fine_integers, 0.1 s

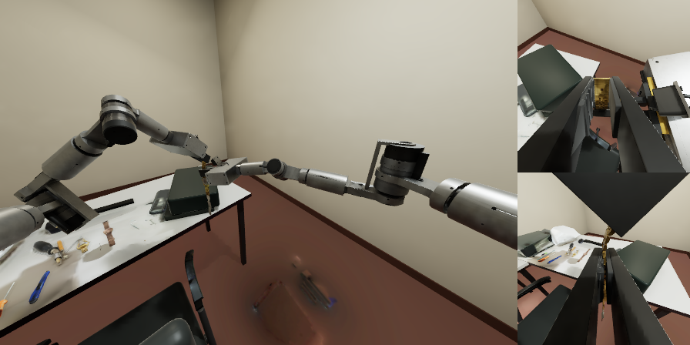R 692 207 367, 41 88 -26, 91 -42 0, 3. L 698 202 423, 69 -32 -65, -42 -91 0, 16. Base. Camera 122 0 648, 90 0 -44, 0 -100 0
69243,20723,36695,-17520,-11207,-13426,263,69835,20216,42320,26397,-5739,12081,1584,0,0,0

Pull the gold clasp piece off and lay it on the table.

69237,20722,36677,-17509,-11222,-13447,0,70019,20177,42600,26409,-5679,12103,0,1,-2,-2
